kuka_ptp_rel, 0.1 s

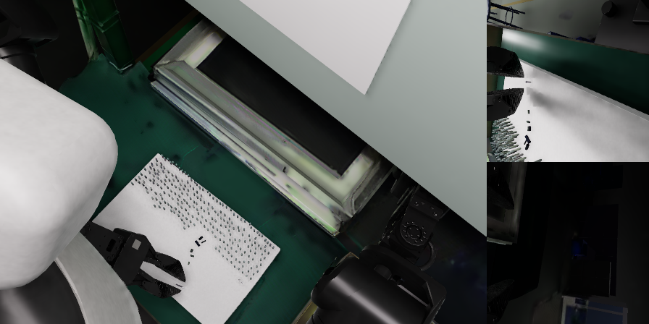R joints -2 -10 -1 -120 -8 41 8, 596 -226 277, 96 15 -25, 17 -99 3, 92. L joints -61 37 -132 -126 -120 -13 -43, 133 -35 34, 21 -60 -77, 94 33 0, 14. Camera 135 -197 975, 26 23 -94, 67 -74 0

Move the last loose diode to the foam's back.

L: PTP_REL {A1 0.31, A2 -0.21, A3 0.00, A4 0.60, A5 -0.18, A6 0.25, A7 0.22}
L: GRIP(14.4)
